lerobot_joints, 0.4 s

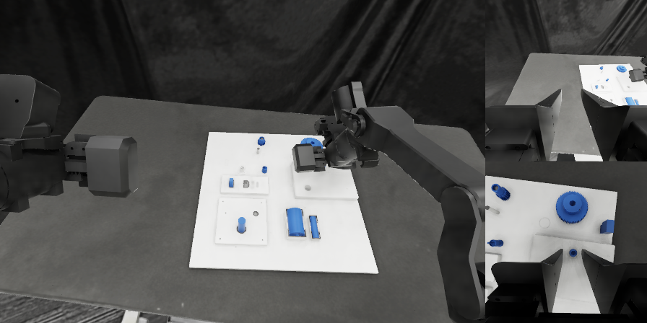R joints 10 139 120 -49 0 0, 553 -149 43, 38 6 -92, 18 -98 1, 30. L joints 0 69 73 -44 0 -1, 351 249 283, 77 0 -63, 1 -100 1, 30. Camera 143 35 547, 62 3 -78, 8 -100 2
{"right_j1.pos": 10.3, "right_j2.pos": 139.0, "right_j3.pos": 120.5, "right_j4.pos": -48.9, "right_j5.pos": 0.4, "right_j6.pos": 0.1, "right_grip.pos": 35, "left_j1.pos": 0.1, "left_j2.pos": 68.8, "left_j3.pos": 73.0, "left_j4.pos": -43.5, "left_j5.pos": 0.2, "left_j6.pos": -0.8, "left_grip.pos": 35}

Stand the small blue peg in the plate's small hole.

{"right_j1.pos": 10.2, "right_j2.pos": 139.5, "right_j3.pos": 119.8, "right_j4.pos": -47.9, "right_j5.pos": 0.2, "right_j6.pos": 0.1, "right_grip.pos": 6, "left_j1.pos": 0.1, "left_j2.pos": 68.8, "left_j3.pos": 73.0, "left_j4.pos": -43.5, "left_j5.pos": 0.2, "left_j6.pos": -0.8, "left_grip.pos": 35}
